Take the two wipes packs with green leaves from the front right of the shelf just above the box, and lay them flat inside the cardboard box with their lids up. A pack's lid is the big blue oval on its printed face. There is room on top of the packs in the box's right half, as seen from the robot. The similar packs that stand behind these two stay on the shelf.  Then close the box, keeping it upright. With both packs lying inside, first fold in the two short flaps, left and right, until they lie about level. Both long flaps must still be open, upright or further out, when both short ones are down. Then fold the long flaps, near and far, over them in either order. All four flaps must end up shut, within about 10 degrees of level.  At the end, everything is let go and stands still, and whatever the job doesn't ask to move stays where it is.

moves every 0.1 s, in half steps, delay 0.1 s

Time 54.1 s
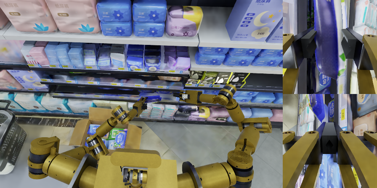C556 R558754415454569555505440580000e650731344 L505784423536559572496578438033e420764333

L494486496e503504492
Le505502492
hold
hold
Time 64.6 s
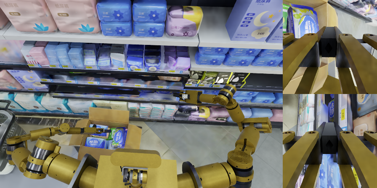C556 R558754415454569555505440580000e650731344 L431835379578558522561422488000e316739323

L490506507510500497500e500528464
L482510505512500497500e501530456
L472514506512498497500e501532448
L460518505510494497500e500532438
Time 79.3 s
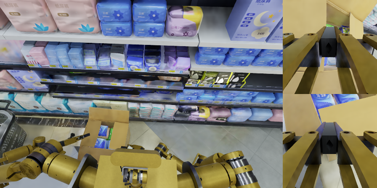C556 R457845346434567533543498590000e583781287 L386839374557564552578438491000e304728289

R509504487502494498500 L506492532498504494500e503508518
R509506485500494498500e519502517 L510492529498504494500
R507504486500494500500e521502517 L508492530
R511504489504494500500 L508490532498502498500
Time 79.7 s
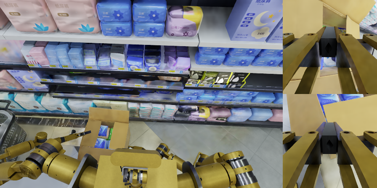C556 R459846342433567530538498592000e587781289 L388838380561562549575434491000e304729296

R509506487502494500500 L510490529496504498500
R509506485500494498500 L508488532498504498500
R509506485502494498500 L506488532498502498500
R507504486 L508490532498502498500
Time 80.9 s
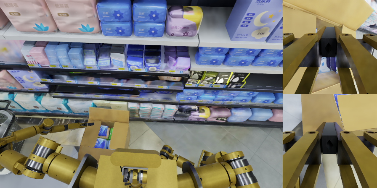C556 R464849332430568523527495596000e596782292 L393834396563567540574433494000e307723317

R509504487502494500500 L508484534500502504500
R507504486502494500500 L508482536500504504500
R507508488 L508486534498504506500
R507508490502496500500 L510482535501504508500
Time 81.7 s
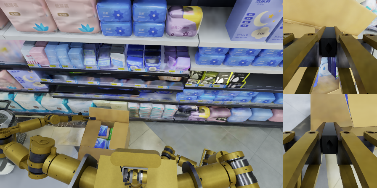C556 R466851327429568519520494598000e600782293 L395830406558574535580440494000e310719329

R507510488502494500500 L510484531501502508500
R507510488 L512486529499502508500
R504510494500496498500 L512486527499504508500
R502512496 L514486529501504508500
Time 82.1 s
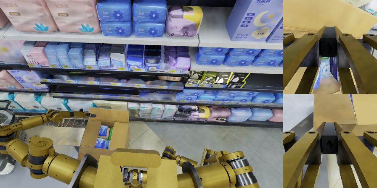C556 R467853325429568517516493598000e602782294 L396828412553578533584445494000e312719333

R500512500 L512486529501504508500
R502512496500498500500 L512486529499504508500
R502512496 L512486529499502508500
R502514498502496500500 L514486531499502508500
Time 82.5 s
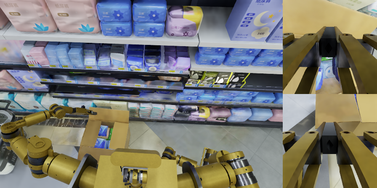C556 R468855324429568515515493599000e602782295 L398827416549582531587451492000e315720337

R500514496 L514488529499502508500
R502512498 L514486529499502508500
R500512498 L514488527499504508500
R498512500 L514490531499504508500
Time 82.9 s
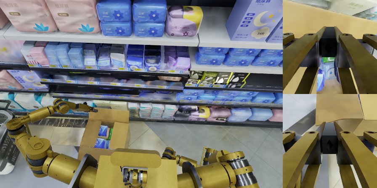C556 R468859323428568515513492599000e602782296 L399824423543586528590458492000e321721344

R496512502 L514492531499502508500
R496512502 L514490529499502510500
R498512502 L512492529499502510500
R498512500 L516490531499504508500
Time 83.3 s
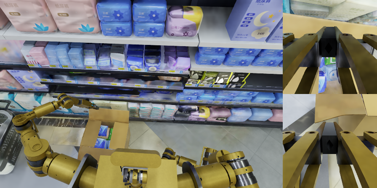C556 R468862323429568515513492599000e601782297 L401823429537589526593464491000e327721351

R496512502 L514492529497504508500
R498508502 L511494521498502506500
R498508502 L511504517500500506500
R496512502 L509518513498500506500
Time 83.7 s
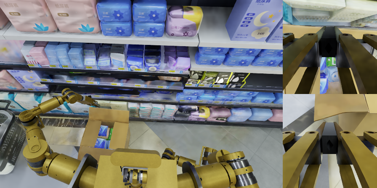C556 R468864324429569515513492599000e601782297 L403822433533591524594468490000e333721356

R496514502 L509520513498502506500
R496512502 L509518513500502506500
R496512502 L507516512500502506500
R496510502 L507516510498502504500
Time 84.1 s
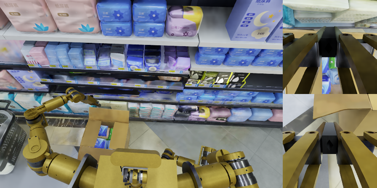C556 R467866324429568515513492599000e600781298 L404826436529593524596473490000e338722360

R498508502 L507514510498500504500
R498508502 L506514508
R498508502 L504512504500500502500
R496506502 L502512502500500504500
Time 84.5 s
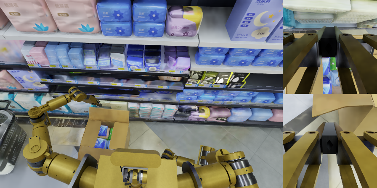C556 R467869324429569515513492599000e598781299 L405829438527594523596475490000e342723362

R496506502 L502512502
R498506502 L504510502
R498504502 L502510502
R498504502 L502510502498500502500
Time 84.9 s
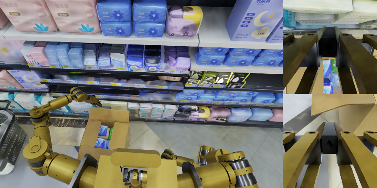C556 R466870325429569515513492599000e598781300 L405831439525594524597477489000e344723363

R498504502 L500508502
R498504500 L502506502
L502506502
R500502502 L502506500
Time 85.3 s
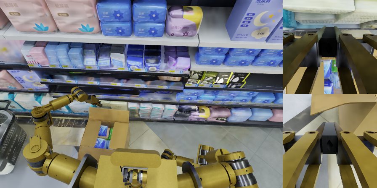C556 R466871325429569515513492599000e597781300 L405832439524594523597477490000e345724364

R498502502 L502506500500500502500
R500504502 L500506500
R498502500 L502506500
L500506502
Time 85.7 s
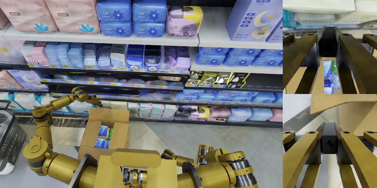C556 R466871325429569515513492599000e597780301 L405833439524594523597478490000e346724364

R498502500 L500506502500500502500
L500504500
R498502502 L502504500
L502506502
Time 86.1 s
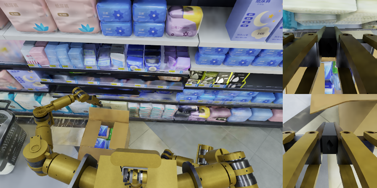C556 R466872325429569515513492599000e596780301 L405834440523595523597479490000e347725364

R498502502 L502506500
L500504500498502502500
hold
Le502508498
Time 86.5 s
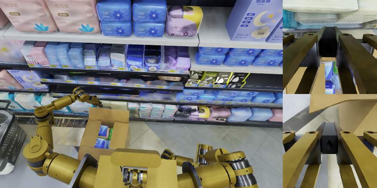C556 R466872325429569515513492599000e596780301 L405835440522595522597480489000e348725364

Le498508496
L502502498
hold
hold
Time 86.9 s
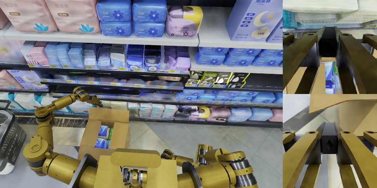C556 R466872325429568515513492599000e595780302 L405835440522595522597480489000e349726365

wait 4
R492508501500498500500 L502510502
R482516501 L504518504
R478518505 L506522504
R476518504 L506522504
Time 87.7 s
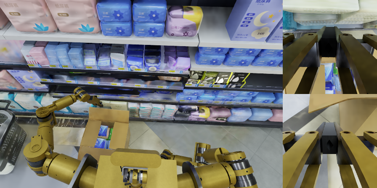C556 R463875325428568514512493599000e592779304 L406838441522595522597480489000e350727365

R484510503 L504514502
R484508503 L502514502500498500500
R480514505 L504518504
R476516506 L504522504
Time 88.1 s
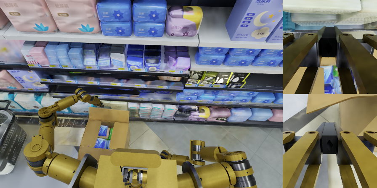C556 R460879325428569514513493599000e584775309 L407841442522595523597480490000e352729365

R474516508 L504522504
R480506505 L504514502
R476486504504492502500 L503508490
R476478502502492502500e476476526 L501506478
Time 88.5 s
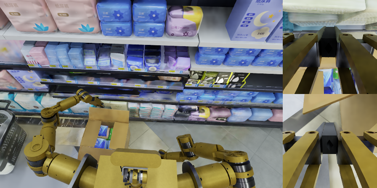C556 R457881326429569514513494599000e575769316 L408844442522595523597480490000e354730365

R480480501e493490508 L499506480
R492478499 L495500482
R498472498 L497494480
R504474504498506500500 L495492478
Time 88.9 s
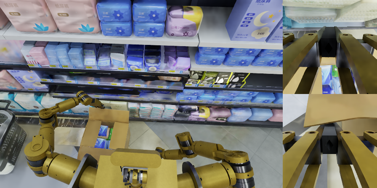C556 R453875325428568512508492599000e576769316 L408844438522595523597480489000e351730364

R506474506498506500500e546544441 L495492478
R506486502e524524466 L497496486
R504488498 L497498484
R502478496 L497496480e477506485
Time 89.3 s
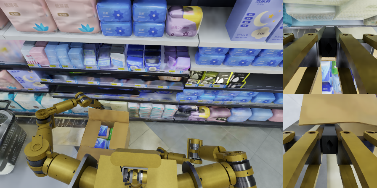C556 R454870326428568513510492599000e584775309 L408842435523595523597479489000e347730362

R500472496 L494494476
R500472496 L496496474
R500482498 L497498486
R500482500 L497498486
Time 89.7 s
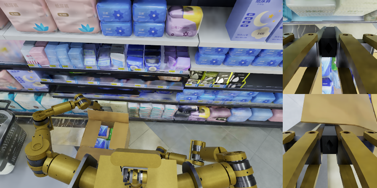C556 R454866325428568513511492599000e586777307 L407841430522595523597480489000e343730360

R500476500 L497494482
R498470500 L495494478
R500470500 L495494478
R500482498 L497498486
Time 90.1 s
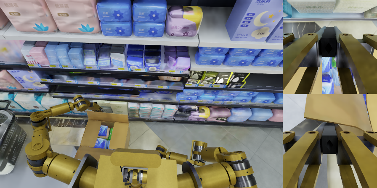C556 R455861325428569513511492599000e588777306 L407840426522595522597480489000e341730359

R500482504 L497498486
R501478510 L497498480
R499474514 L495498478
R501472516 L495496478
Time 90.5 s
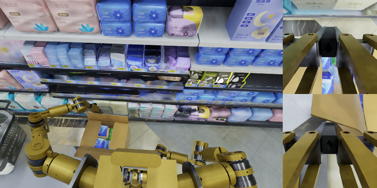C556 R455858326429569513511493599000e589778306 L407840423522595523597480489000e339730357

R501482510 L497498486
R501486514 L497500486
R501484518 L497500480
R502478524 L496500476
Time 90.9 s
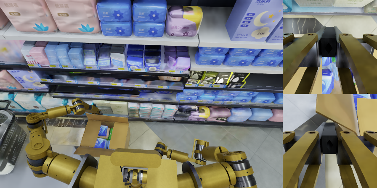C556 R455853329428569513511493599000e590777309 L406840419522595523597480489000e336730355

R502478524 L494502476
R501486516e498500500 L497502486
R501490518502500500500e498500500 L497504486502500498500
R501490522502502498500 L497504482
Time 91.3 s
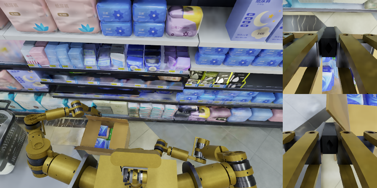C556 R454850333428568513511492599000e590776311 L406840416523595523597479489000e333730353

R500488526 L492506474
R500484528504500500500 L494504476
R499490518 L497504486
R501496518 L497506488502500498500
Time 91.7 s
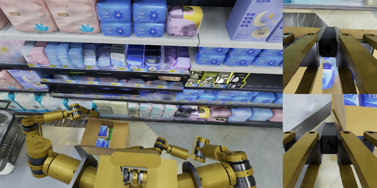C556 R455848337429569515511490599000e590775313 L405841412523595523597479489000e331731350

R502496524504500500500 L499508484
R500496532 L494514476502498498500
R500496530506500500500 L497512478e485514477
R501496522 L495510482
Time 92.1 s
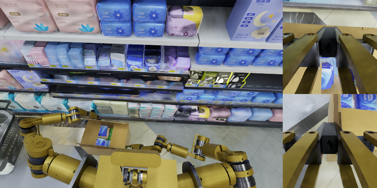C556 R455847342429568516511488599000e589774314 L405842409524594526597478489000e329731348

R501498518504500500500 L497512484502500498500
R500500526504500498500 L497512482504500496500
R500502530504502498500 L493516476
R500498532506502500500 L495516478502498498500
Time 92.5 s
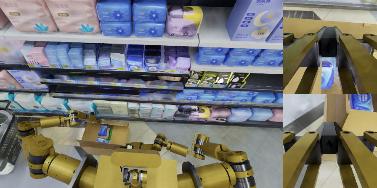C556 R455847347430569519511484598000e589773316 L404844406526593527596476489000e326733344

R499500518 L497510488
R499502518504500500500 L495512484500500498500
R502504524506500498500 L497512484502500496500
R502506528 L495516480
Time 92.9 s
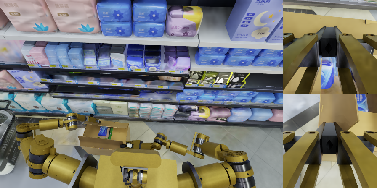C556 R456848352430569522511481597000e588773318 L404846403528591529596474489000e324734341

R498504530506500500500 L495518478502498498500
R499502520 L497512486
R499506516 L495514482
R501512522504500500500 L497514486
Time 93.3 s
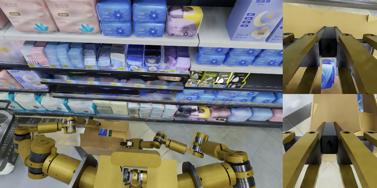C556 R455849357431568523511478597000e587772319 L403849400529591530596473490000e322736338

R502512526506500498500e490498499 L497518484502500498500
R500512524506500498500 L497518482e493516476
R499506514 L495514484
R501512512 L495514486
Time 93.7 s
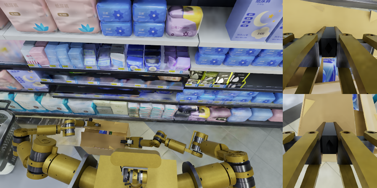C556 R455850361431568526511474596000e585771319 L403851398530590532595472490000e321737335

R501520518 L499516488
R501522520502500500500 L497520484500500498500
R501520520 L499520484
R501512512 L495514488
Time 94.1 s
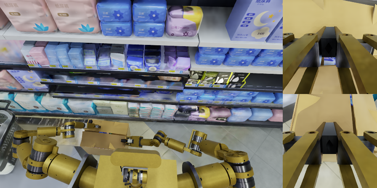C556 R456854365431567527510473596000e584770321 L402855395531590532595471489000e321739333

R501512512502502498500 L497512490
R501518514 L499516488502500498500
R501522514502500500500 L499518486e499516480
R501518514 L497518484
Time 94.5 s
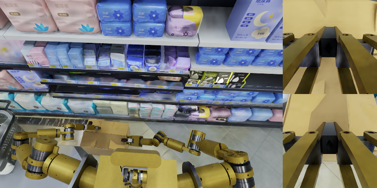C556 R456858368431567528511471595000e581768321 L402858393531589533595471489000e321740331

R501516512 L499516486
R498508506 L499508492
L500502496
R510462495 L492464493
